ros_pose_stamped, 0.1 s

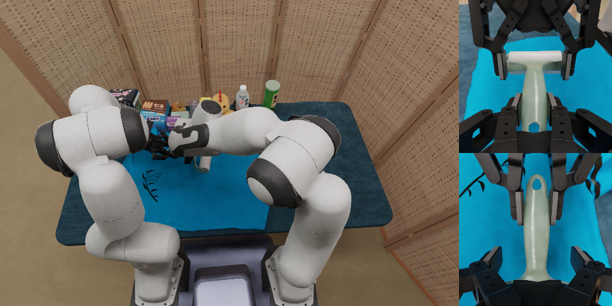R 409 158 147, 5 35 -93, 99 -10 1, 77. L 414 213 147, -9 -85 -52, -99 10 0, 27. Camera -186 -17 1094, 53 0 -85, 1 -100 0
right_pose: {position: {x: 0.4086, y: 0.1580, z: 0.1475}, orientation: {x: -0.730, y: -0.659, z: -0.138, w: 0.117}}
right_gripper: {position: 0.0765}
left_pose: {position: {x: 0.4145, y: 0.2132, z: 0.1475}, orientation: {x: 0.584, y: -0.647, z: 0.326, w: 0.365}}
left_gripper: {position: 0.0273}

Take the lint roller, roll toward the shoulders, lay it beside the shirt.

right_pose: {position: {x: 0.4050, y: 0.1299, z: 0.1917}, orientation: {x: -0.730, y: -0.658, z: -0.139, w: 0.123}}
right_gripper: {position: 0.0769}
left_pose: {position: {x: 0.4145, y: 0.2130, z: 0.1474}, orientation: {x: 0.584, y: -0.647, z: 0.326, w: 0.365}}
left_gripper: {position: 0.0001}
